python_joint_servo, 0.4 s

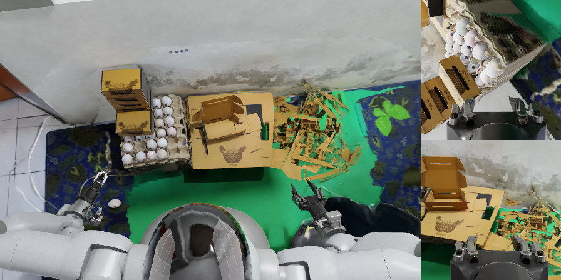R joints -81 -31 -27 137 72 43 25, 296 -329 382, 77 23 -60, 29 -96 0, 60. L joints 84 10 28 -115 20 34 -42, 313 420 292, 84 -12 -53, -41 48 -77, 61. Camera 72 -9 1478, 32 2 -95, 8 -100 1
right.servo_j([-1.420, -0.548, -0.473, 2.386, 1.250, 0.749, 0.439])
right.gripper.move(0.060)
left.servo_j([1.458, 0.175, 0.485, -2.001, 0.347, 0.602, -0.732])
left.gripper.move(0.061)

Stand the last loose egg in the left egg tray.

right.gripper.move(0.061)
left.servo_j([1.477, -0.121, 0.597, -1.951, -0.095, 0.638, -1.148])
